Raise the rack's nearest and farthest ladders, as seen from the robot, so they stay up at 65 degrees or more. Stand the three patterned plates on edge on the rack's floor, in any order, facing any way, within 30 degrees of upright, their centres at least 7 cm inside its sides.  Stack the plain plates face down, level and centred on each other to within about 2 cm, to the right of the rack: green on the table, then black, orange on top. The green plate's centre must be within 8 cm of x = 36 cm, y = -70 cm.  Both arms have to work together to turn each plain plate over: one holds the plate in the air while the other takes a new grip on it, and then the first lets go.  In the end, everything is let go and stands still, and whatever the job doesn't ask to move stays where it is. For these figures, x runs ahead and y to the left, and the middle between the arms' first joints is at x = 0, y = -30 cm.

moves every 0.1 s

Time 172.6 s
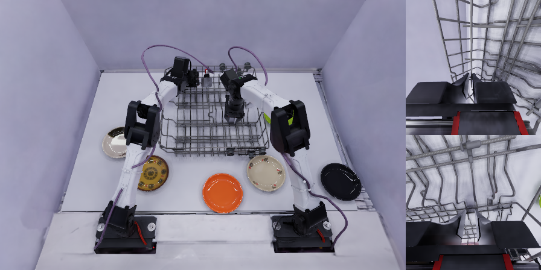C560 R532714388502597522599500490026 L480704446530559575506577437010

R527576469481500486500 L515498507502505498500
R527576469481500486500 L515497507502505499500
R527576469481500486500 L513496505502505499500
R527576469481500486500 L508500502500504501500
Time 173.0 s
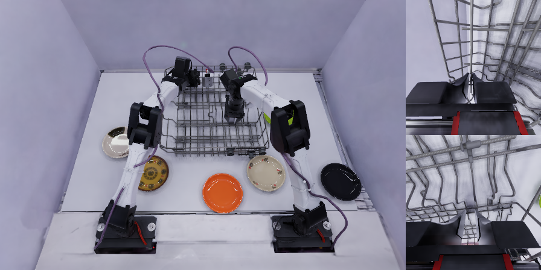C560 R532714388502597522599500490026 L481706449531558575507577437010

R527576469481500486500 L502503499498504503500
R527576469481500486500 L502503498498504503500
R527576469481500486500 L502502497499504503500
R527576469481500486500 L502502497499504503500
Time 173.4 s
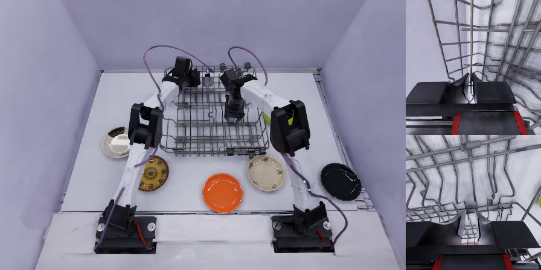C560 R532714388502597522599500490026 L481707449531559575507577437010

R527576469481500486500 L502502497499504503500
R527576469481500486500 L502502497499504503500
R527576469481500486500 L502502497499504503500
R527576469481500486500 L502502497499503502500
R527576469481500486500 L502502497499503501500
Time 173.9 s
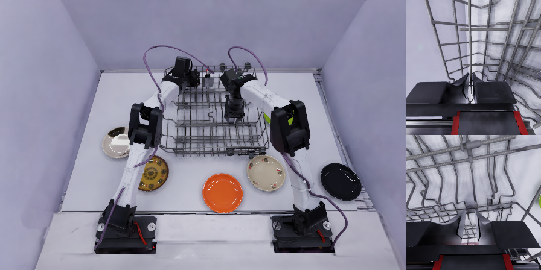C560 R532714388502597522599500490026 L481707449531559575504578437010

R527576469481500486500 L502502497
R527576469481500486500 L502502497
R527576469481500486500 L502501497
R527576469481500486500 L502501497
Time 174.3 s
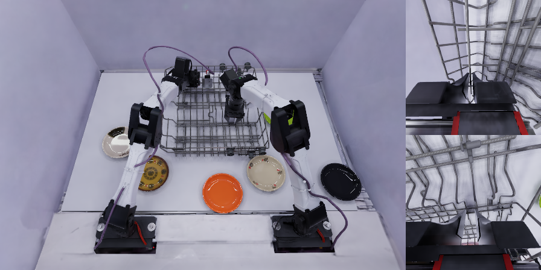C560 R532714388502597522599500490026 L481707449532559574503577437010

R527576469481500486500 L502500497
R527576469481500486500 L501498498
R527576469481500486500 L501496499
R527576469481500486500 L501496499
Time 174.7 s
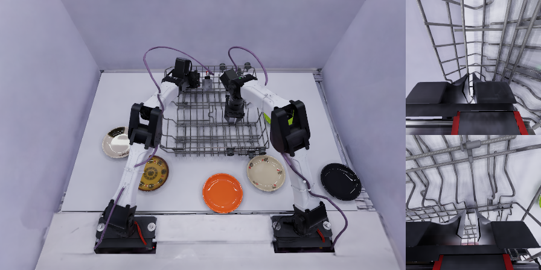C560 R532714388502597522599500490026 L481708449532560573503577436010

R527576469481500486500 L501496499
R527576469481500486500 L501496499
R527576469481500486500 L501496499
R527576469481500486500 L501496499
R527576469481500486500 L501496499
R527576469481500486500 L500496499
R527576469481500486500 L501496500
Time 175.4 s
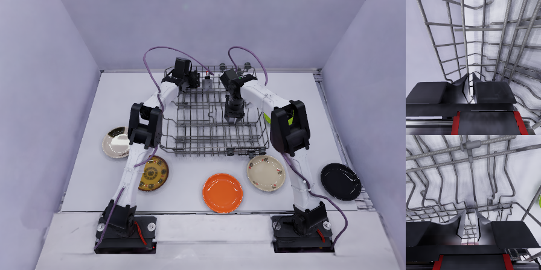C560 R532714388502597522599500490026 L481708448532560573503577436010

R527576469481500486500 L501497500
R527576469481500486500 L501497500
R527576469481500486500 L501497500
R527576469481500486500 L501497500500499500489
R527576469481500486500 L501497500500499500489
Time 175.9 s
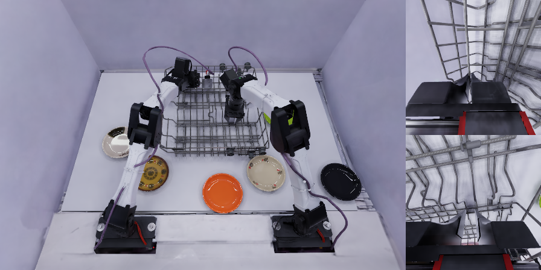C560 R532714388502597522599500490026 L481707449532559574503577437004

R527576469481500486500 L501499499499500500495
R527576469481500486500
R527576469481500486500
R527576469481500486500
R527576469481500486500
R527576469481500486500
R527576469481500486500 L512444510513502496496
R527576469481500486500 L524388520527504492496
R527576469481500486500 L524351518535504490496
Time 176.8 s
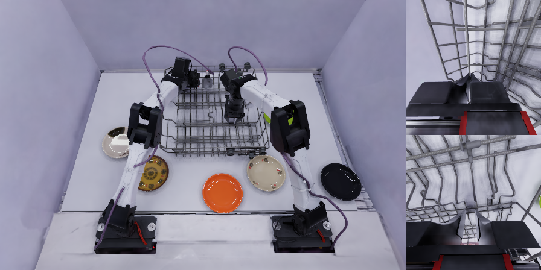C560 R532714388502597522600500490026 L480707448531561573503576435004

R527576469481500486500 L524315518545504488496
R528576470482500486500 L527321516546505487496
R528576470482501486500 L528326511545505487496
R527576470482501486500 L529336504542505487496
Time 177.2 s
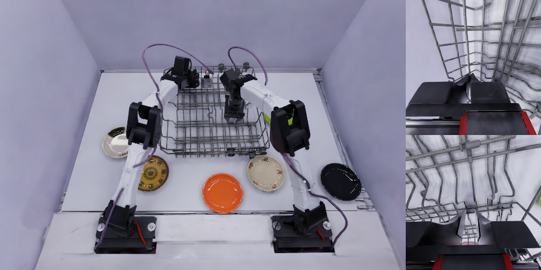C560 R532714387502598522600500491026 L480707446530563572503574433004

R528576470482501486500 L533346502541506487496
R528576471482501486500 L536357502539507488496
R529576472483501485500 L540367503537508488496
R529576473483502485500 L543373505536509489496
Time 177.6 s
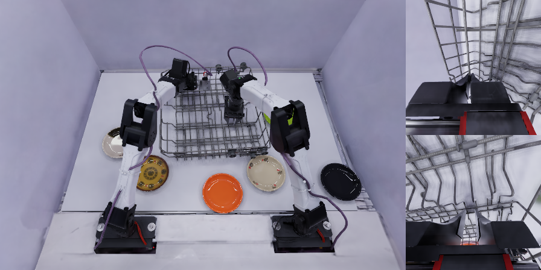C560 R532714386501598521600501492026 L477705439528564572506573432004

R530576474483502485500 L545379507535510489496
R530576475484502485500 L545384511534511490496
R530576475484502485500 L545389514533511490496
R529576475484502485500 L531446514520508495496
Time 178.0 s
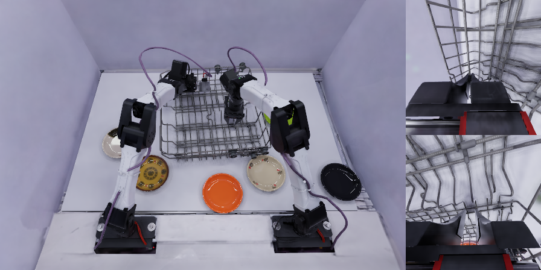C560 R532714386501598520600501492026 L476704438527564572506574433004

R529576475484502485500 L516502512508505500496
R530576476484502485500 L517501512508505500496
R530576476484502485500 L518498512509506499496
R529576475484502485500 L518497512509506499496
R529576476484502485500 L518497512509506499496
R530576475484502485500 L518497512509506499496
R530576476484502485500 L518497512509506499496
R529576475484502485500 L518497512509505499496
R529576475484502485500 L518497512509505499496
R529576475484502485500 L517497511508505499496
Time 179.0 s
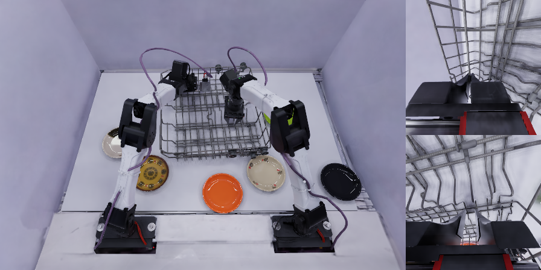C560 R532714386502598521600500492026 L477704439528561574505576435004

R529576475484502486500 L514497508506504499496
R528576474483502486500 L511497505504503499496
R528576473483502486500 L509497502502502499496
R527576473483501486500 L507497500
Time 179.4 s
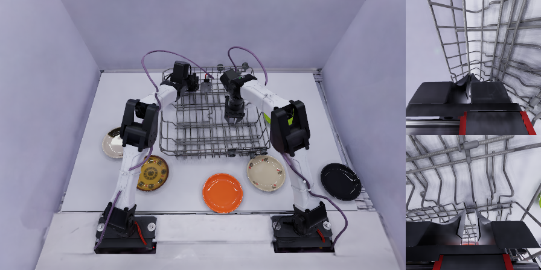C560 R532714387502598521600500492026 L479704441529558576503579439004

R527576472483501486500 L506498499
R527576472483501486500 L505498498
R527576472483502486500 L505498498
R527576472483502486500 L489488503502496500514
R527576472483501486500 L472478508504491502507
R527576472483501486500 L472476506504491502505
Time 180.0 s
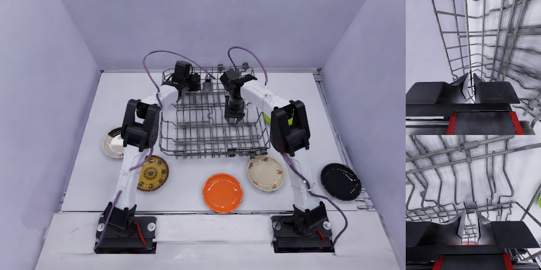C560 R532714387502598521600500492026 L482703441531556577502580440013

R527576472483501486500 L467478503503489502500
R527576472483502486500 L468480497501490502500
R527576472483502486500 L473480491501492501500
R527576472483502486500 L483480485499495501500
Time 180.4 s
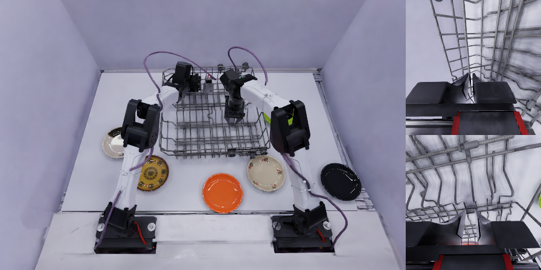C560 R532714387502598521600500492026 L482704441531556577502580441010

R527576472483501486500 L492478480498498500500
R527576472483501486500 L484468480495498501500
R527576472483501486500 L471463481492497502500
R527576472483502486500 L447463483485496503500
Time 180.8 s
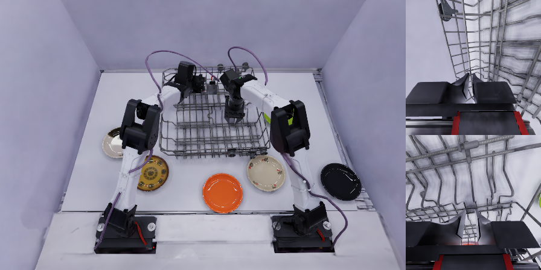C560 R532714387502598521600500492026 L487700436536558573498579439010

R527576472483502486500 L428464484480496504500
R527576472483501486500 L415464482477496503500
R527576472483501486500 L407469475475496503500
R527576472483501486500 L413479462473496502500
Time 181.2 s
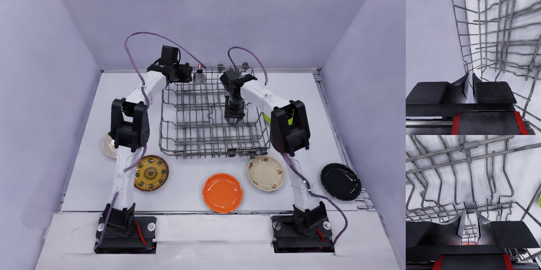C560 R532714387502598521600500492026 L471689437538566565497571429010

R527576472483502486500 L425485452471498501500
R527576472483502486500 L437484437469499498500
R527576472483502486500 L444479425467499495500
R527576472483501486500 L461482408464499493500
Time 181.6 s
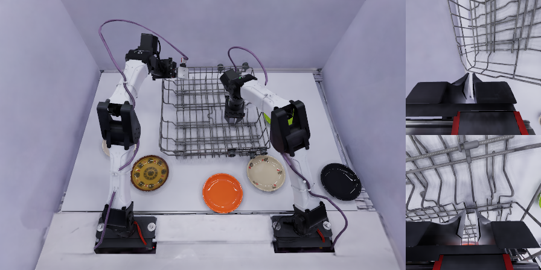C560 R532714387502598521600500492026 L459684427542576549496555417010

R527576472483501486500 L476480393462498491500
R527576472483501486500 L496480388464497492500
R527576472483502486500 L512482387467496494500
R527576472483502486500 L524495391470495497500
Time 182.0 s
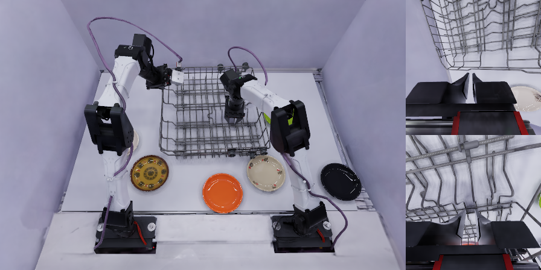C560 R532714387502598521600500492026 L462679402549583527496533406010

R527576472483502486500 L530509396472494499500
R527576472483501486500 L526520403472493501500
R527576472483501486500 L518523413474491502500
R527576472483501486500 L516526422470489503500
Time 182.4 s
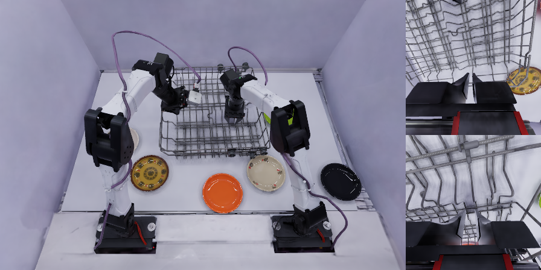C560 R532714387502598521600500492026 L478686375551586505491511401010

R527576472483501486500 L518530423465488504500
R527576472483502486500 L526534436455487504500
R527576472483502486500 L531542444444486505500
R527576472483502486500 L522548450444485508500
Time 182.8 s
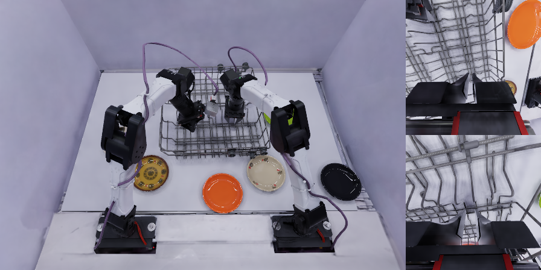C560 R532714387502598521600500492026 L494698363552583480493481402010

R527576472483501486500 L509545448450485510500
R527576472483501486500 L491523444463487510500
R527576472483501486500 L484504453476489508500
R527576472483501486500 L479496464483490507500
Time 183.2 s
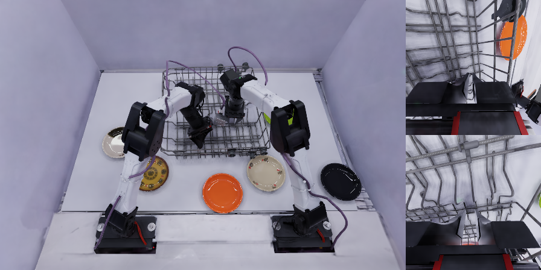C560 R532714387502598521600500492026 L500711352551576459499453412010

R527576472483502486500 L478490476488492506500
R527576472483502486500 L478486484491493507500
R527576472483502486500 L478486486491494507500
R527576472483501486500 L478486485491494507500
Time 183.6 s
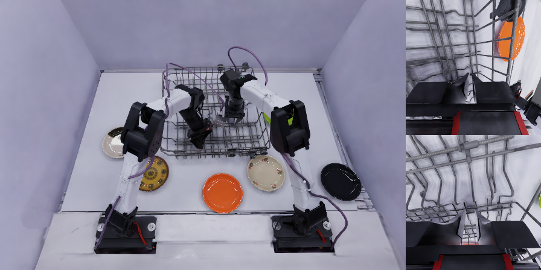C560 R532714387502598521600500492026 L500712351552575459500452412010

R527576472483501486500 L478486485491494507500
R527576472483501486500 L479486485492494507500
R527576472483501486500 L482487487493496506500
R527576472483502486500 L485490491494497505500
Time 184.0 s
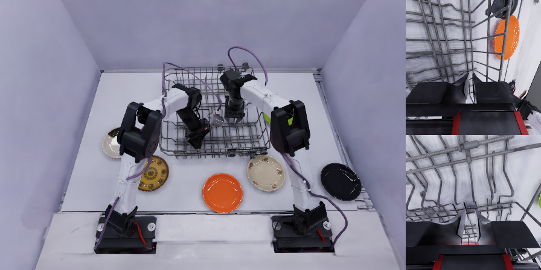C560 R532714387502598521600500492026 L497709349551575458505449414010

R527576472483502486500 L489496492495499504500
R527576472483502486500 L493501493496500504500
R527576472483501486500 L497502496498501503500
R527576472483501486500 L498503498
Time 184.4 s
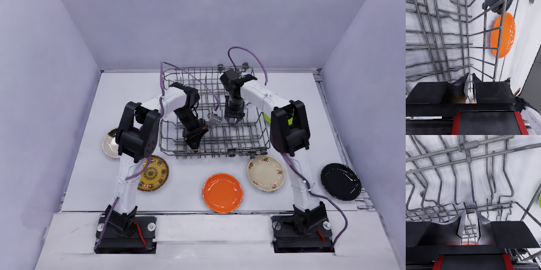C560 R532714387502598521600500492026 L495707347550574456507445417010

R527576472483501486500 L499503500
R527576472483501486500 L500503502
R527576472483502486500 L501503502
R527576472483502486500 L501503502
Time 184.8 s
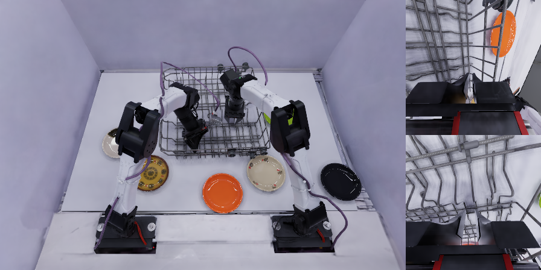C560 R532714387502598521600500492026 L494707347549575455508445417010

R527576472483502486500 L501503502
R527576472483501486500 L501503502
R527576472483501486500 L501502502
R527576472483501486500 L502502502
R527576472483501486500 L501502502
R527576472483502486500 L501502502
R527576472483502486500 L501502502
R527576472483502486500 L501502501
R527576472483501486500
R527576472483501486500
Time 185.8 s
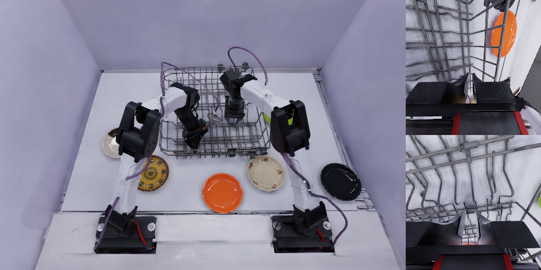C560 R532714387502598521600500492026 L494708347549575455508445417010

R527576472483501486500
R528577468481501486500 L499506500502500499500
R529578465479501485500 L497511500503500498500
R530580459477501484500 L497514497
R532581454475501484500 L497513493
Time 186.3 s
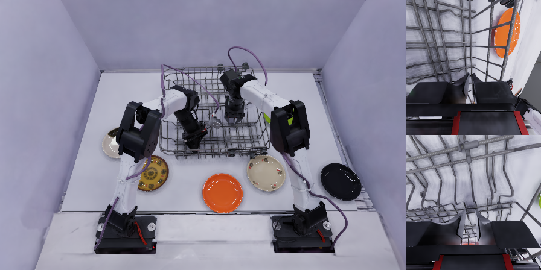C560 R532714387502598521600500492026 L494711347549575456508446416010

R533582450473500483500 L499508494
R534584445471500482500 L500506494
R535585440469500482500 L500506494
R537586435467500481500 L499508493
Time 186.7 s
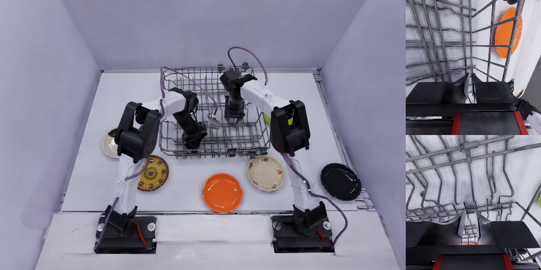C560 R532714387502598521600500492026 L494712346550575457507447416010

R538587433465500481500 L499509493
R538586431465499480500 L499509492
R539587429464499480500 L499506494500501501500
R539586428463499480500 L500502497
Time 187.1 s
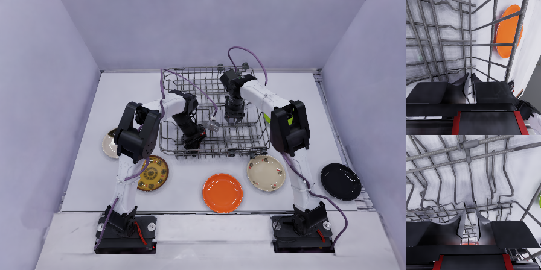C560 R532714387502598521600500491026 L493714345550575456508446416010

R541586428463500480500 L500501497
R540585429464500480500 L500502498
R540583429464500480500 L500502498
R540583429464500480500 L500502498
R540584429464500480500 L500502498
R540583429464500480500 L500501498
R540583429464500480500
R540583429464500480500
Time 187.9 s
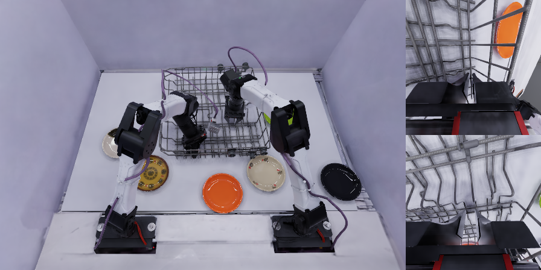C560 R532714387502598521600500491026 L493715344549575456507446416010

R540583429464500480500 L500498501
R540583429464500480500 L500497501
R540584429464500480500 L500497501
R540583429464500480500 L500497501
R540583429464500480500 L500497501
R540583429464500480500 L500497501
R540583429464500480500 L500498501
R540583429464500480500 L500498501
R540583429464500480500
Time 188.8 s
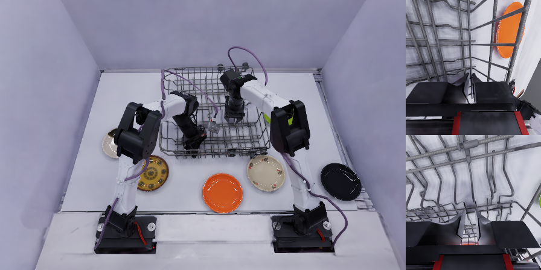C560 R532714387502598521600500491026 L493715344549575457507447416010

R540583429464500480500
R541584429464500480500
R540583429464500480500
R540584429464500480500 L500500500500500500490
R540584429464500480500 L500501500500500500490
R540583429464500480500 L500501500500500500495
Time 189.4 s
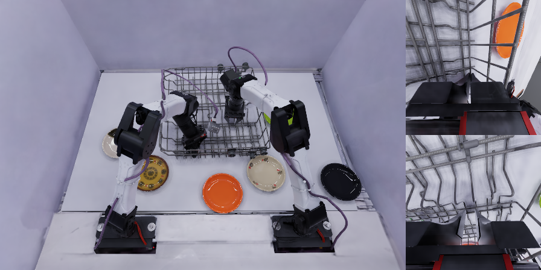C560 R532714387502598521600500491026 L493714344549575456507446416004

R540583429464500480500
R540583429464500480500
R540583429464500480500
R541583429464500480500
R540583429464500480500
R541584429464500480500
R540584429464500480500
R540584429464500480500 L505490498498498497496
R540584429464500480500 L510478497497497493496
R540584429464500480500 L513467498498496491496
R540583429464500480500 L517457500499495488496
R540584429464500480500 L517453510506496487496
R540583429464500480500 L517449521513497487496
R540583429464500480500 L517445535522497487496
R540583429464500480500 L517443548529498488496
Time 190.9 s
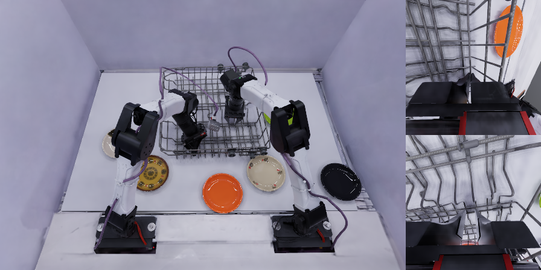C560 R532714387502598521600500491026 L493711345550577460507450414004

R540583429464500480500 L515446557533498489496
R540584429464500480500 L514450566535498490496
R540583429464500480500 L513456567534498491496
R540584429464500480500 L513460569534499491496
